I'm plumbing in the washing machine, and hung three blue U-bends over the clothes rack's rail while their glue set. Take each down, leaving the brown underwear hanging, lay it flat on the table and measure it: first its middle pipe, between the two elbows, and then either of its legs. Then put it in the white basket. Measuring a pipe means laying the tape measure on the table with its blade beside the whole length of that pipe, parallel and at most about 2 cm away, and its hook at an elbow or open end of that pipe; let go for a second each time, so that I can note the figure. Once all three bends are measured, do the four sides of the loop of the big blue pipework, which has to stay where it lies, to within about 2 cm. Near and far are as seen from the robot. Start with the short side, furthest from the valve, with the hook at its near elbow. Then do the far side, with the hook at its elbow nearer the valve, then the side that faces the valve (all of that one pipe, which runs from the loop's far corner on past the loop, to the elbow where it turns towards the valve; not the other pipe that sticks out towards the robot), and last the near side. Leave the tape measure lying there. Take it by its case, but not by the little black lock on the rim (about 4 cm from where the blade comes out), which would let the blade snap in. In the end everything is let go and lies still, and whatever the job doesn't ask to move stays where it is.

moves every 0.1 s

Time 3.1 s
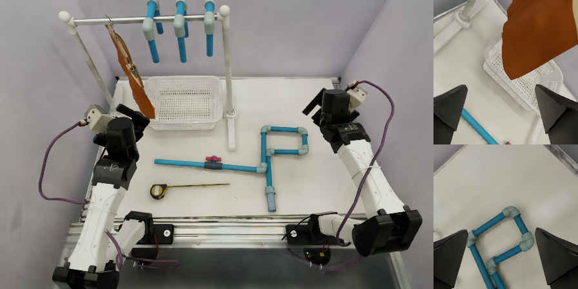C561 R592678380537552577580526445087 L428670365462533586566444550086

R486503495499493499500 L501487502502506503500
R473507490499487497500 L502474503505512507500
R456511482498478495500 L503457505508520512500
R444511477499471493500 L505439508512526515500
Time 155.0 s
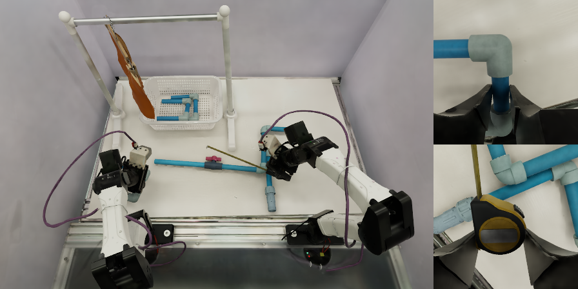C561 R559717343463591520546499589054 L431722334516586549595500468021

R532494493499526503490 L553463533506479493490
R520495495499531502490 L549460541510474494490
R517497497499537502490 L548456550514472495490
R512497499500541501490 L550453556517472495490
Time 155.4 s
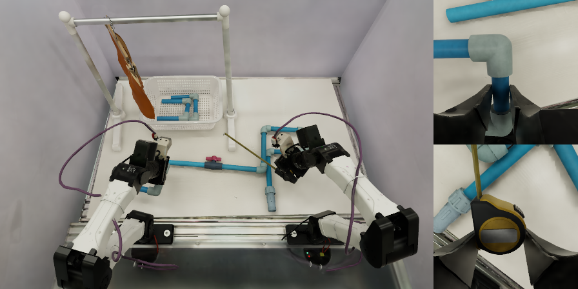C561 R565717341468591527566501575054 L448717338516586548597497475021

R509497503502544501490 L551451559518472494490
R507496505503546501490 L552449560520473493490
R505495507504546501490 L554449559520475492490
R506495507504548501490 L554448560520477492490
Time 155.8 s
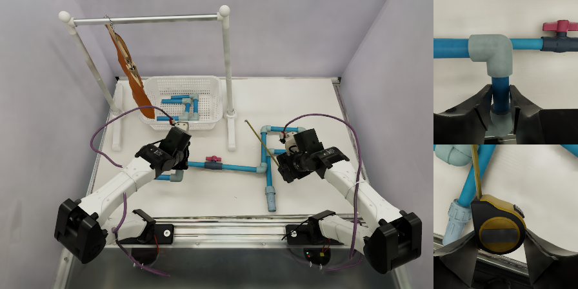C561 R568718340484592536592501539054 L468709351507583556600497492021

R507495508505548501490 L554449562520478492490
R507495508505549500490 L543456570516479494490
R509496507505549500490 L533462576514481496490
R510496506504549499490 L514471582510484498490
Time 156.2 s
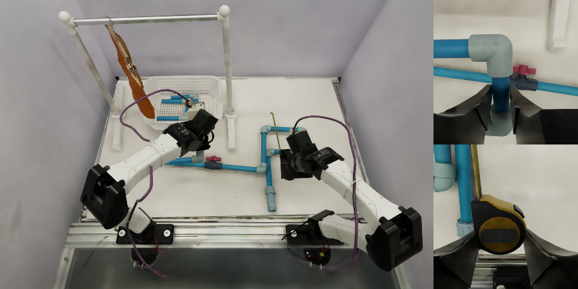C561 R569719341501591541600500498054 L484703368501578562600494506021

R511494505504549499490 L498478584506487500490
R510491506504549498490 L483484584503490502490
R510488507505549498490 L479487582501494503490
R510488506506549498490 L483490566499498504490
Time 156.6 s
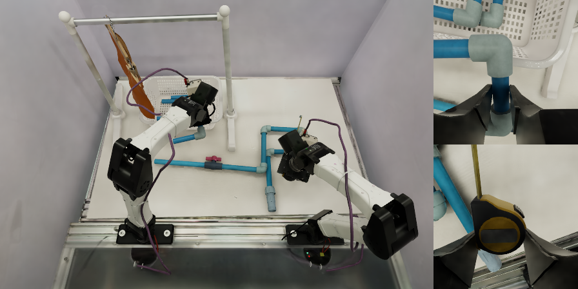C561 R569720341519592535590498456054 L481704394491578561598495520021

R512489504505549497490 L487491553498501504490
R513489502505549497490 L492488531500502504490
R513489501504548496490 L495485515501503503490
R513489500504547495490 L497482505502503502490
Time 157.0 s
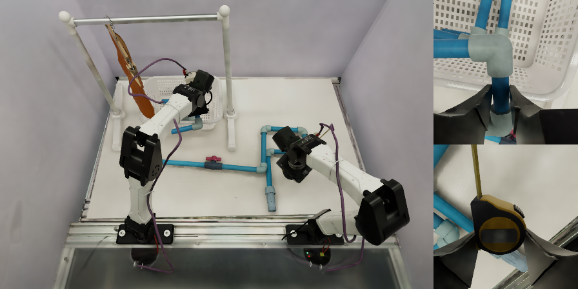C561 R570720342533591524562499421054 L479706403489581558598498522021

R514489499503546495490 L497480505503503501490
R514490498502540495490 L498479507504502501490
R514490497502535495490 L498479508505502501490
R513489496502524495490 L499481507505501500490
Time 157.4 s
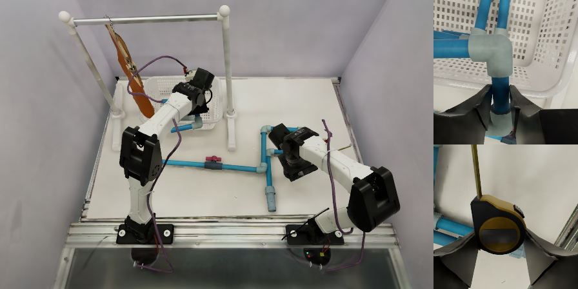C561 R570720342540591512530500405054 L479704404490580559598498519021

R513489495501515495490 L498488504503500501490
R512489495500508495490 L497493502
R511489496499505495490 L498494501
R510489497499503496490 L497496501
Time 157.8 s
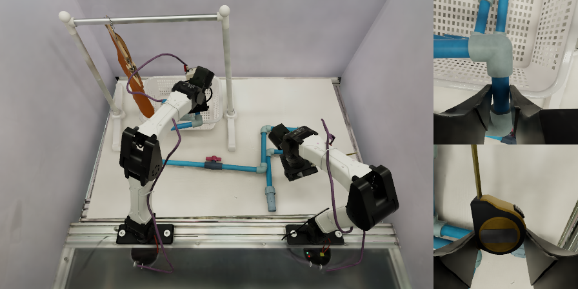C561 R571719342542590510521501402054 L479702405490580560598498518021

R510490497499502496490 L497498500
R509491497499501496490 L498498500
R509494496499500496490 L499498500
R506496497499500497490 L499498500
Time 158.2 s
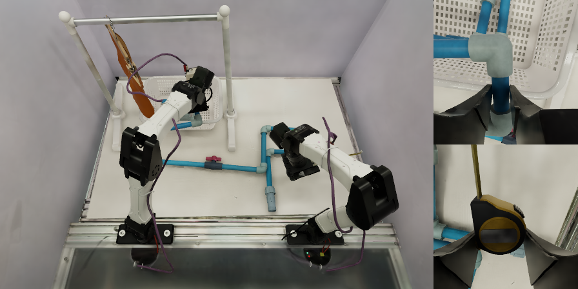C561 R572718341544589508520499402054 L479702405489579560598499519021

R504497499 L499498500
R502498500
hold
hold
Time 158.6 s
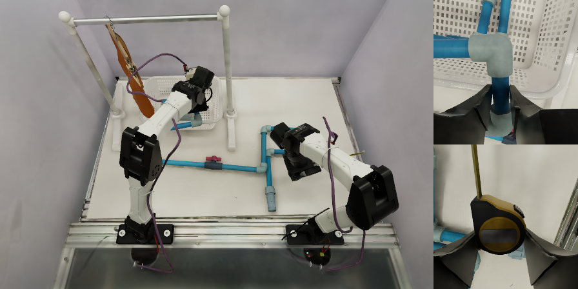C561 R573717341545589507519498402054 L479702405489579560598499519021

hold
hold
hold
hold
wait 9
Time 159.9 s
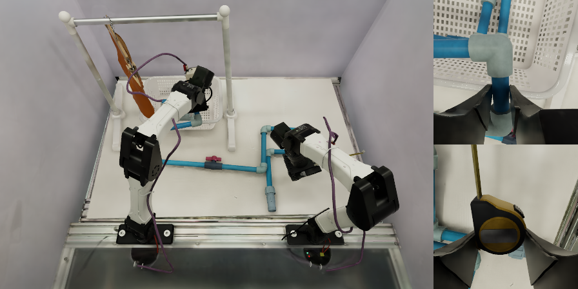C561 R573717341545589508519499402054 L479702405489579560598499519021

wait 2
R499513500 L500499514499505501490
R500525499 L499497528497510503490
R500538498 L499497544495515504490
R501546497 L497513551491519507490
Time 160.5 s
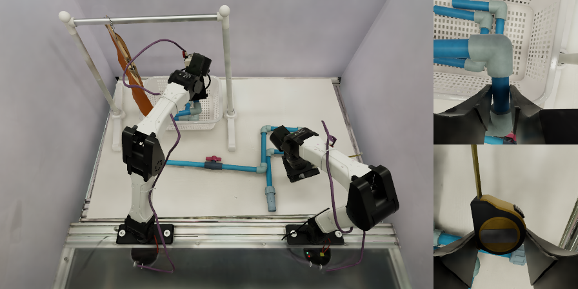C561 R573721341545589509519500402054 L479692413492575566599497515021

R500547499 L492539542487518508490
R499547501 L488555531486515507490
R499539501 L483564520489510504490
R498531502 L481562519495506501490
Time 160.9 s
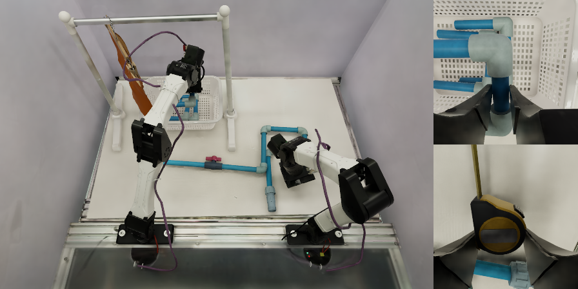C561 R573734341545589508519499402054 L473701426494579561600504505021

R499520501 L480561522500502498490
R500514499 L480556526504500496490
R502510496 L480538524505494494490
R503509494497500498490 L479529520503488492490
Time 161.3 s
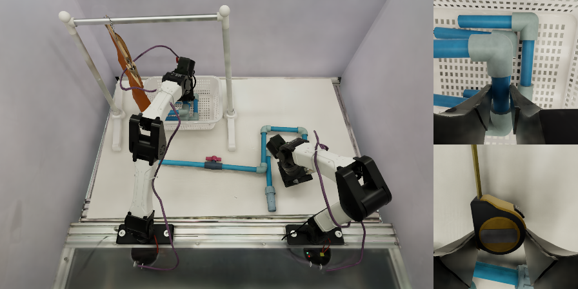C561 R572736343543589511519503402054 L464716430492581558600503509021

R504509492496500498490 L486528513501489493490
R504509492496500498490 L492538506498491494490
R504508492497500498529 L500538504497495496490
R502504495498500499529 L502538501496497497490
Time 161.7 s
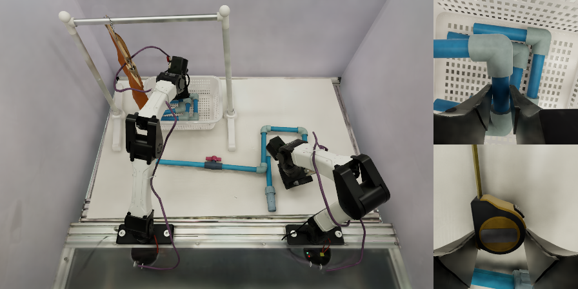C561 R573738341545589509519500402068 L459717432490580560598499518021

R500501498499500500526 L504535500496499498490
L504533500496499499490
L503533500496500499490
L503533499496500499490
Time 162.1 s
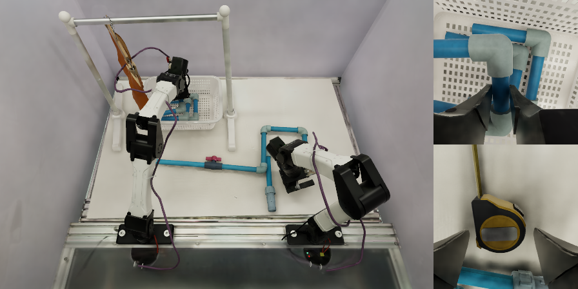C561 R573738341545589508519499402082 L459718433490579560598498519021

L503531499496500499490
L503523498496500499524
L503511499498501499524
L503509496497501499523
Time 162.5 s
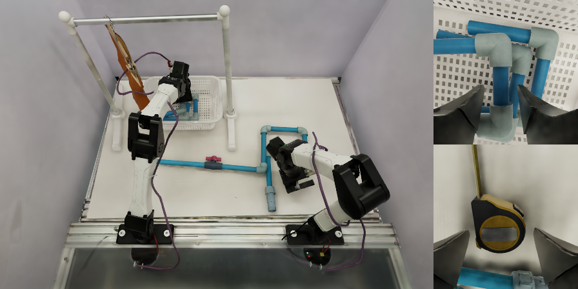C561 R573738341545589508519499402082 L459725433490581558598498520043

L502504496
L502501497
L501500497
L501500498
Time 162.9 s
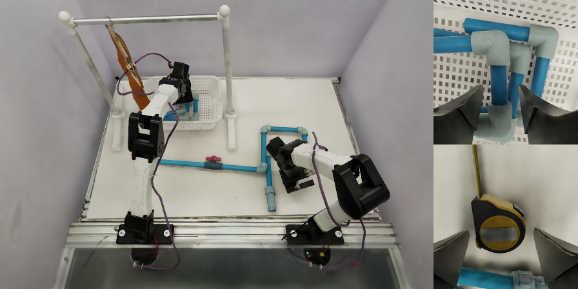C561 R573738341545589508519499402082 L460725433491581558598497519044

L500500498
L500500498
L500500498
L500500498
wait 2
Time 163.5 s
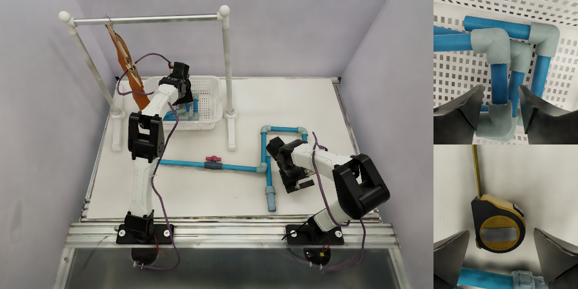C561 R573738341545589508519499402082 L460726433491582557598497519044

hold
hold
L500498501
L500498501
L500498501
L500498501
L500498501
L500498501
L500498501
L500498501
L500498501
L500498501
L500498501
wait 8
R500485501 L501484497
R500470501 L501470494
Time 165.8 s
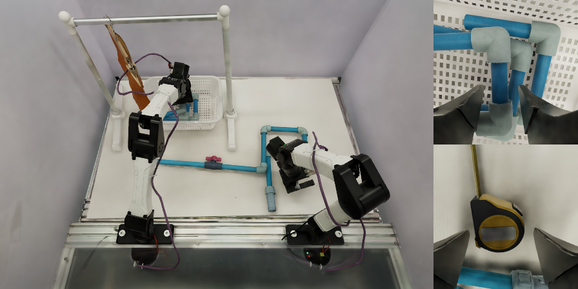C561 R573737341545589507519498402082 L460725432491582556598498519044

R500460501500490500500 L507456484
R501457499499481501500 L513446475
R503467496497465501500 L525445460
R503478495495453501500 L535445450
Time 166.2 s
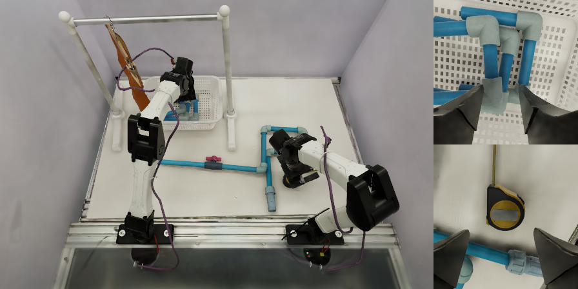C561 R572726342541590515536500407082 L466714427492582557598497517044

R503487497494444501500 L539453441501499500500
R502494499493440501500 L537465434499499499500
R501497501494437501500 L527474431498501496516
R498498503495435502500 L518477429497502494516
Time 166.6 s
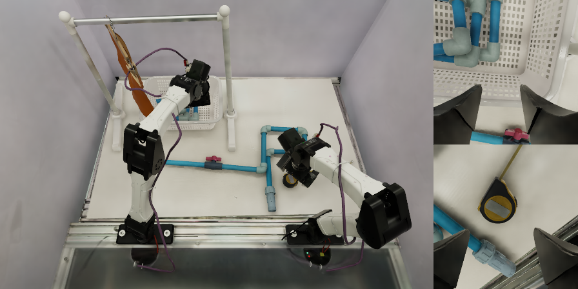C561 R574722340528593526577494437082 L480701408497581558599494512054

R496497505496434503500 L512476430498505490525
R495496506497434504500 L515472432500508485515
R494498506499433505500 L523478443501512481518
R494499506501433507500 L531484457502515478508
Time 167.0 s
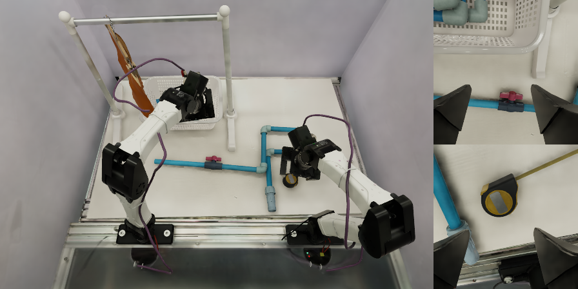C561 R574720339507596528599496489082 L484693388512581558598483504078

R493501506504433509500 L537491475503517476509
R492502507507433511500 L540498485502518476500
R490504507511433513500 L542499494503519476500
R489505508513433516500 L543497499504520475500
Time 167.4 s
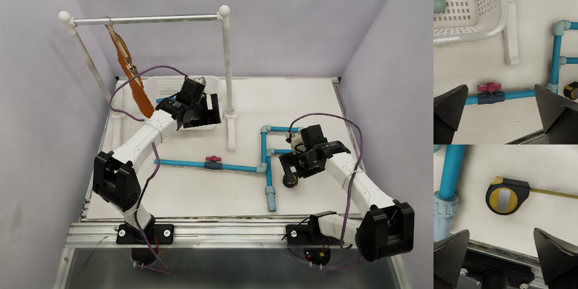C561 R575721339482596524590506544082 L494693383536576555592463490084

R489505508515433518500 L543495504506520474500
R488505509517433519500 L542494507507520474500
R487507506516433519500 L542495509507520474500
R486507502515433520500 L541498511506520474500
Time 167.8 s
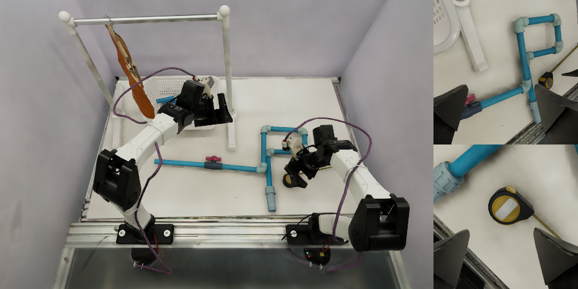C561 R575724340457590512551513585082 L506691384561562550579444473084

R486504502514438520500 L539503511505520475500
R487498505516443520500 L536505509504519476500
R487495505516453518500 L525502505503515482500
R488494503514461516500 L515498502503510488500
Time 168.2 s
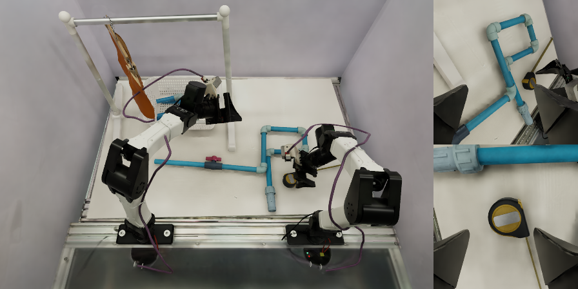C561 R574726341444582493502510599082 L515693387578548541562432461084

R489494501510474513500 L506496500502506492500
R491494501507484510500 L502499499501504495500
R492494501506492508500 L500502499500502497500
R493494502504496507500 L499505499
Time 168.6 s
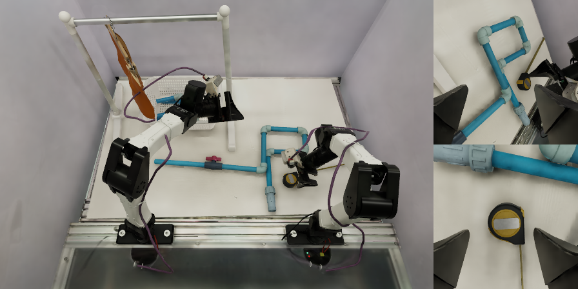C561 R573726340441580486484505599082 L517691387581543540558430458084

R493494503504498506500 L498506499
R494495503503499506500 L498505499
R495495503502500505500 L499503500
R496496502502500504500
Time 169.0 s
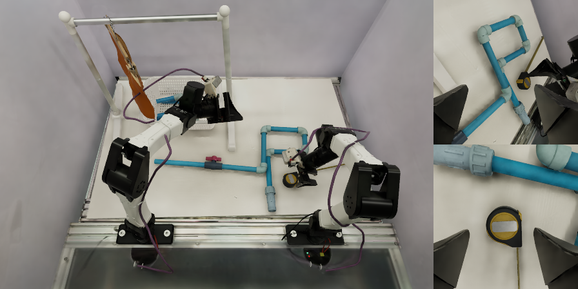C561 R571725341438578487482502598082 L516692387582542539557429458084

R498498501
R499499501 L500502500
L500502500
L500502500
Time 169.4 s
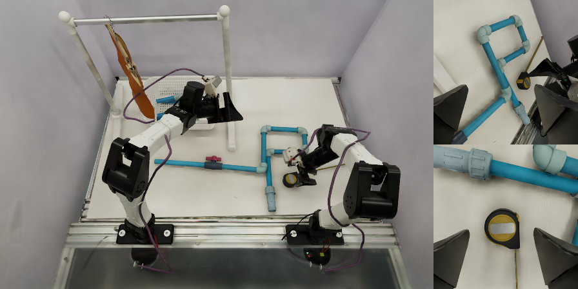C561 R571725341437576488482501598082 L516692387582542539557429458084

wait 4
R500511500
R499521500
R499533500500499499500
R498543499
R498540500
